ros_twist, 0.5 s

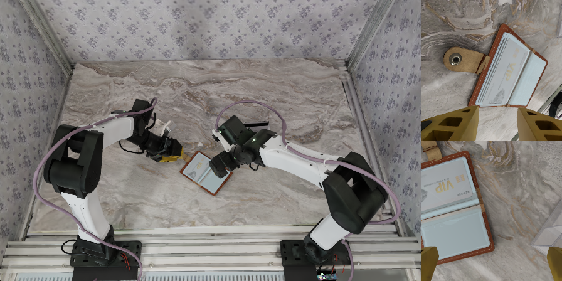R 271 -62 90, 33 24 -91, 60 -80 1, 91. L 294 108 58, -11 -69 -71, -7 -71 70, 29. Camera -166 -7 970, 50 0 -87, 0 -100 -1

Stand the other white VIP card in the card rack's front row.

right_twist: {linear: {x: -0.018, y: 0.071, z: -0.091}, angular: {x: 0.11, y: -0.12, z: 0.29}}
right_gripper: {position: 0.091}
left_twist: {linear: {x: 0.000, y: 0.000, z: 0.000}, angular: {x: 0.00, y: 0.01, z: 0.00}}
left_gripper: {position: 0.028}
